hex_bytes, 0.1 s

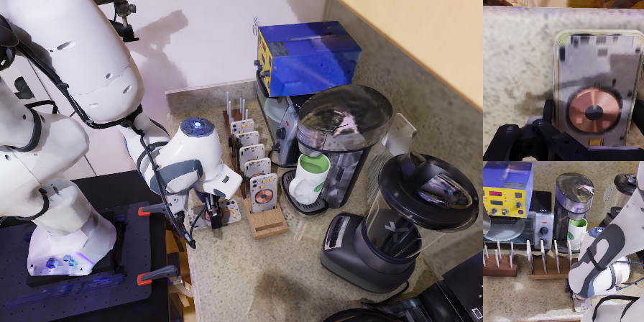R -81 741 451, 2 100 0, -26 1 97, 76. Camera 749, 0 75 66, 100 0 0

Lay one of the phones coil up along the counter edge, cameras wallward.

8057F47FE800800800927
